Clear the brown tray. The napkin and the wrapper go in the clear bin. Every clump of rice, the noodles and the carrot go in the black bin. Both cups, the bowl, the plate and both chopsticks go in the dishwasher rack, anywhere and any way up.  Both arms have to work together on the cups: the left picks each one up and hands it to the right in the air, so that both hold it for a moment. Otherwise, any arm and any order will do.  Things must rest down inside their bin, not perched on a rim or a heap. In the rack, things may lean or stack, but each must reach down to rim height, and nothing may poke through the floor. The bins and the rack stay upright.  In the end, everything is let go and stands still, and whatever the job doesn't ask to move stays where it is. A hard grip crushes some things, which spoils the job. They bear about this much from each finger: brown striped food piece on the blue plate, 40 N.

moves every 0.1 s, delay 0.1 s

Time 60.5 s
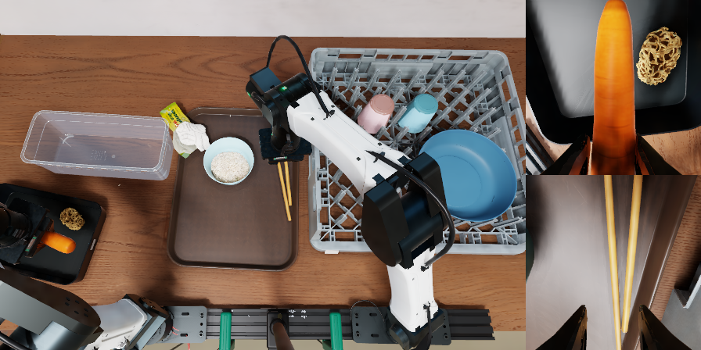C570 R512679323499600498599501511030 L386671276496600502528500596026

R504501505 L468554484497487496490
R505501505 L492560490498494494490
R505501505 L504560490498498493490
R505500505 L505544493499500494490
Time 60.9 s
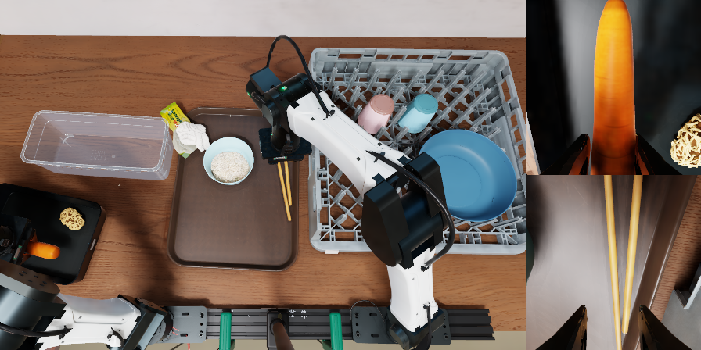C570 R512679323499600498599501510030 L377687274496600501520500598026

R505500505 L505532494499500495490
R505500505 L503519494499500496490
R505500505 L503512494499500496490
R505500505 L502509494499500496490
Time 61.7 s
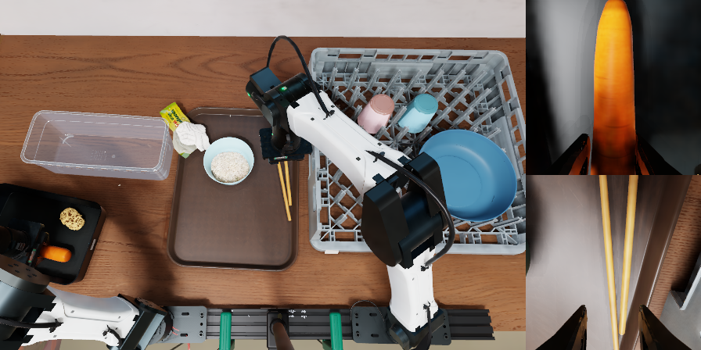C570 R513679323501600499599500510030 L377694273497600500520501598026

R500499503 L502507495
R500499502 L501506496
R500499502 L501506496
R500499503 L501506496
R500499503 L501505496
R500499502 L501505496
R500498502 L501504497
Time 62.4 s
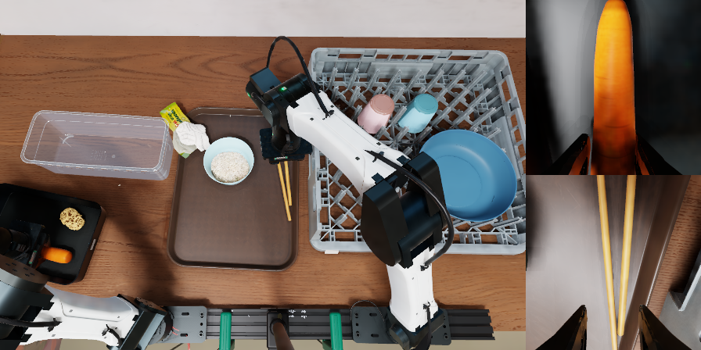C570 R513679324501600499599499510030 L378694273498600499520501598026

R500498503 L501504497
R500499503 L501504498
R500498503 L501504498
R500498502 L501504498
R500498503 L501504498
R500498503 L501504498
R500498502 L501504498
R500498502 L501503498
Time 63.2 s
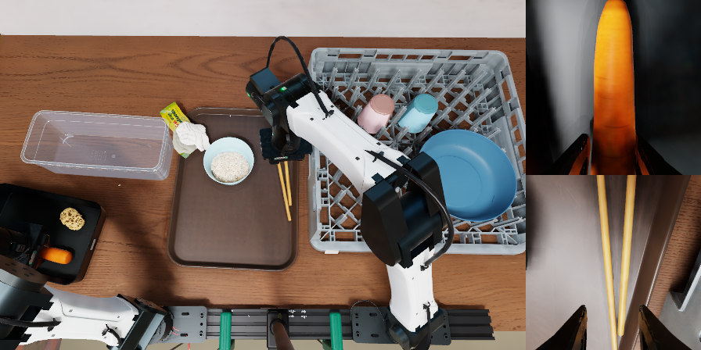C570 R513679324501600499599499510030 L378694272499600500520501598026

R500498503 L501503498
R500498503 L501503498
R500498503 L501503498
R503507505501501500500 L501503498
R506516507501503500500 L501503499
R507531506500504500506 L502503499
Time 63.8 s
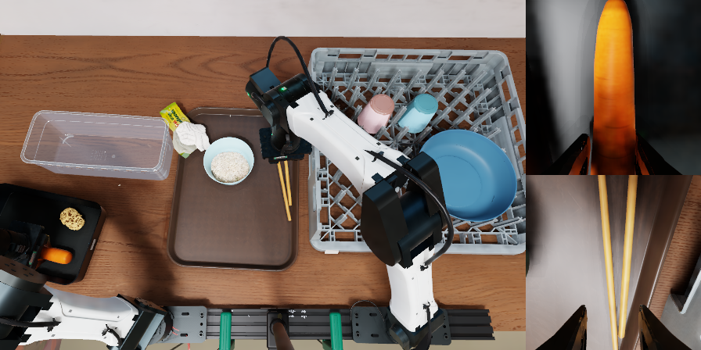C570 R512680325500600501599500510030 L378694272499600500520500598026

R511542503498506499506 L502503499
R508540499497504498500 L502503499
R504533496497503498500 L502503499
R500523496499501499500 L502503499
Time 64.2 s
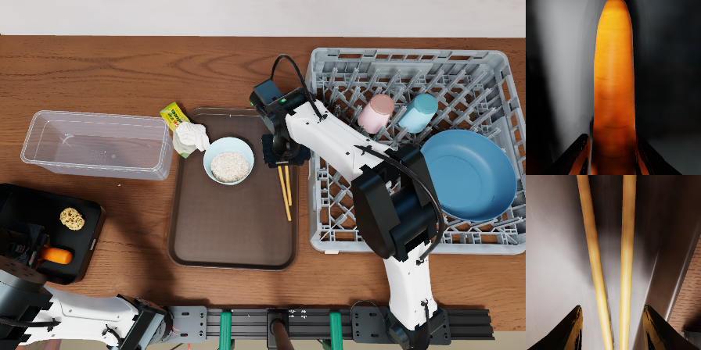C570 R514693326501600500600499507035 L378694272499600500520500598026

R498517496 L502503499
R500510496 L502503499
R500507496 L502503499
R500507496499500500494 L502503499
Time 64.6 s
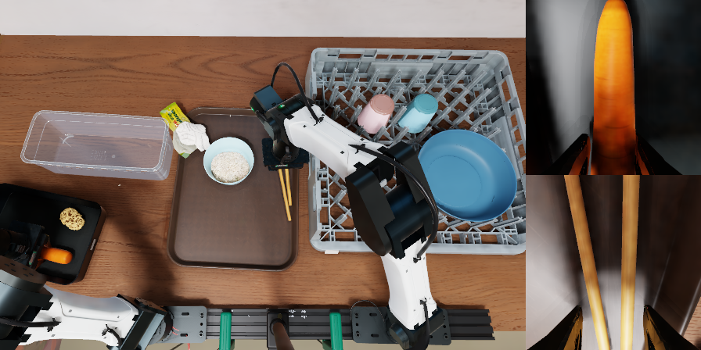C570 R514695326500600500600500506035 L378694272499600500520500598026

R500507496499500500494 L502503499
R501507496 L502503499
R502507496 L502503499
R503507496 L502503499
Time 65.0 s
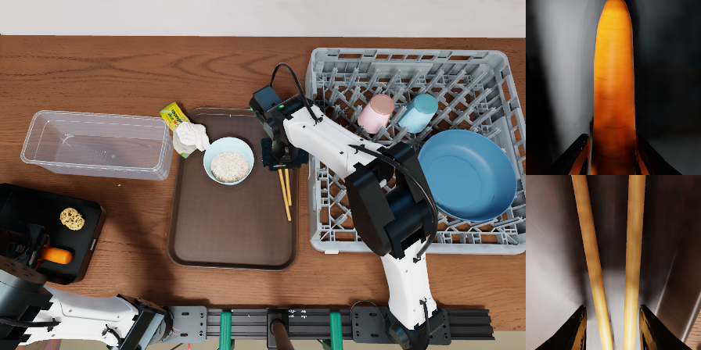C570 R513695326500600500600500506030 L378694272499600500520500598026

R503507497 L502503499
R502507497499500499492 L502503499500500498515
R502507496498500499492 L502502498499500498515
R504507497499500498474 L498480505501501502511
R505508497499500498478 L493454513504503507500
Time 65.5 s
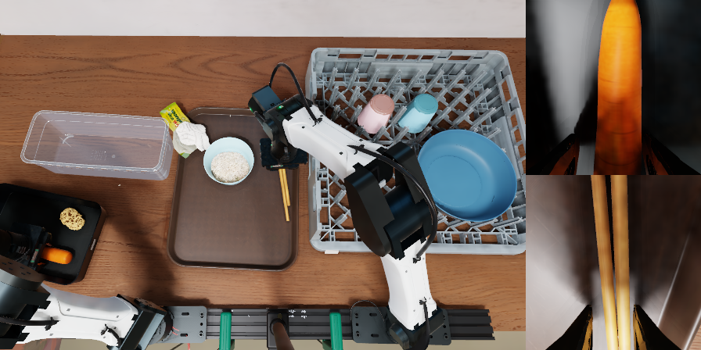C570 R512695326498600500600502507013 L379696271502600499519501598039

R506508496498500497488 L501430516502509510500
R506508496498500497488 L506411518500515513500
R506508496498500497488 L535429522497528511500
R506508496498500497490 L557457525494538507500
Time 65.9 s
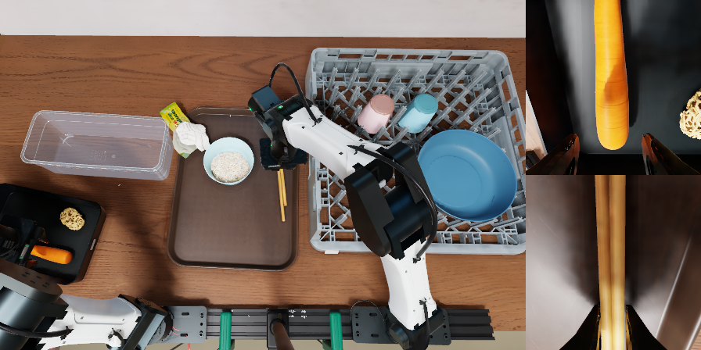C570 R512695326498600500600502507013 L385676274499600496531504595039

R503484501502500500490 L573479527492545504500
R499459506505500502490 L578490526491547503500
R499434505507500503490 L574491532491547504496
R496409508510500506490 L572490537492547504500
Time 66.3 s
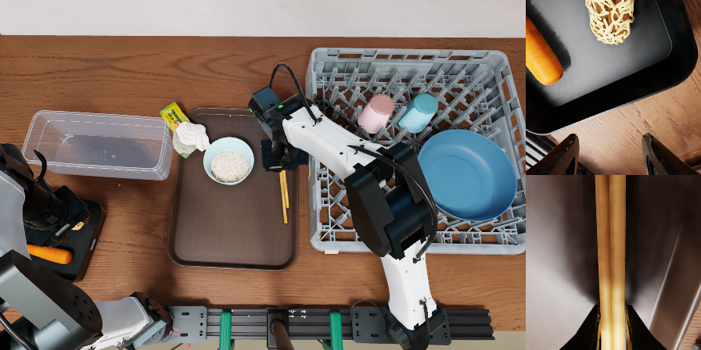C570 R514693323503600496600497507013 L412673285496599487575512565038

R499391515513500509490 L573490536492546505500
R506385518514500510490 L574489537493545505500
R524402515512501509490 L576488537495545506500
R540420513509501508490 L578487537497545506500
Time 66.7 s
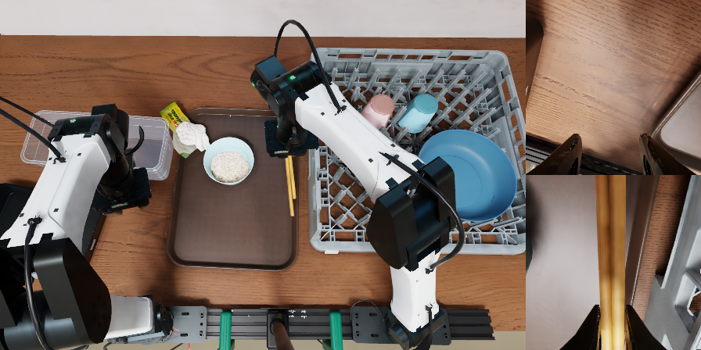C570 R517665325500600501600500505013 L439673295485597479597518515036

R560450511506502504490 L579487536499545506495
R571472512505502502490 L580487535500544506495
R573490508503501501490 L580487534501544506500
R569501507503499501490 L581487534502545506500
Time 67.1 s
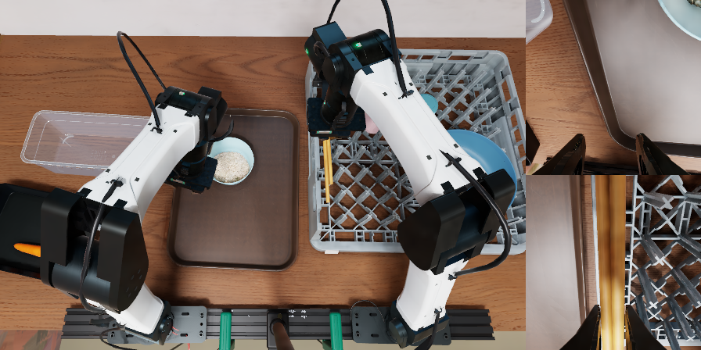C570 R541658328501600500600499496013 L467672306471594484591522466031

R544506505504497501490 L579491533501545506500
R522507502505495502490 L577494531499546507500
R501505499503495502490 L553503524494536508500
R491504497500496502490 L531511517491526509500
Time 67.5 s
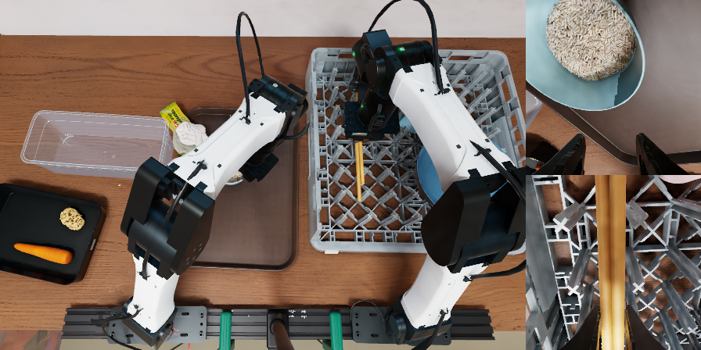C570 R553667329502600498600498495013 L492673315460592495565524428031

R491497500501497502490 L509510507492513506500
R491496501502498502490 L499507501494505502500
R493496501502498502490 L499497499498502499500
R494495501502498502490 L500493500
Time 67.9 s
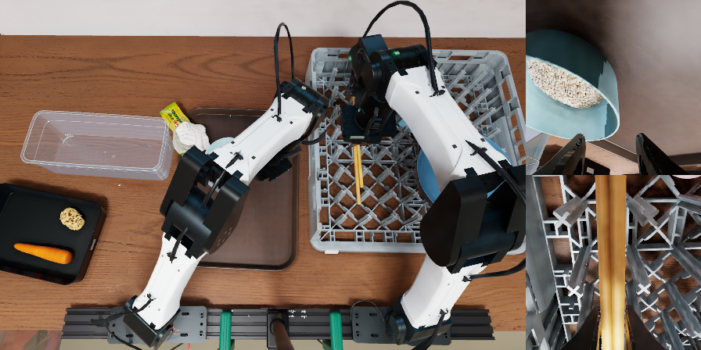C570 R552668329502600497600498496013 L493679316455589490557520420031

R495495501502498502490 L501493500
R495495501502498502490 L502493499
R495495501502498502490 L502493499
R495495501502498502490 L502493499
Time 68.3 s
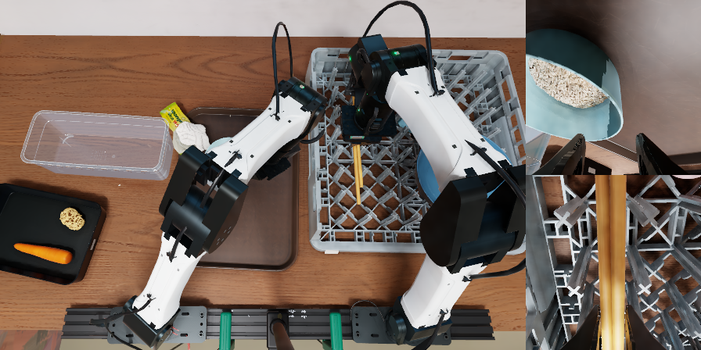C570 R552668329502600497600498497013 L492679316455589490556520420031

R495495501502498502490 L502493499
R495495501502499502490 L502493499
R496495501 L502493499
R497495500 L502493499
R497495500 L502494500
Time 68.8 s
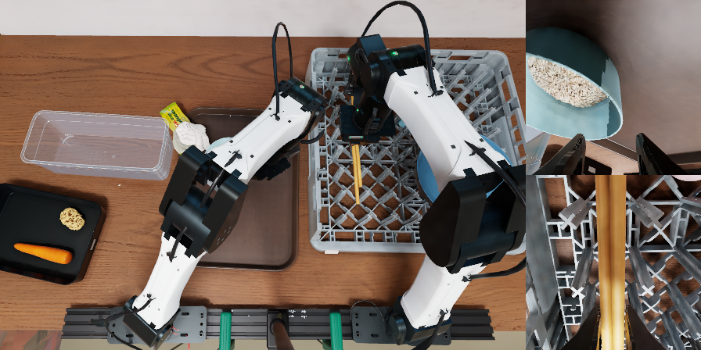C570 R552668329502600498600498497013 L492679316454588489556520420031

R497496500 L502494501
R497495500 L502494501
R497495500 L503494501
R498495500 L503494501
R498495500 L503494501
R498495500 L503494501
R498495500 L503494501
R498495500 L503494501
R498495500 L503494501
R498495500 L503494501
R498496500 L503494501
R499496500 L502494502
R499496500 L502495502
R499495500 L502495501
R499495500 L502495501
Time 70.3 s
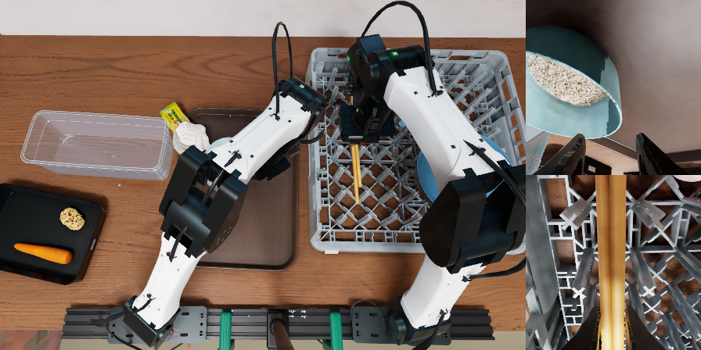C570 R552668329502600498600498497013 L492678316454588489556519420031

R499495500 L502495501
R504498501504499502490 L497495502505501499500
R508500501506499502490 L491494503508502499500
R504523498502499501490 L486503499506502500500
R499545496497500500490 L483514496503501502500
R499550495494501499490 L483520496500501504500
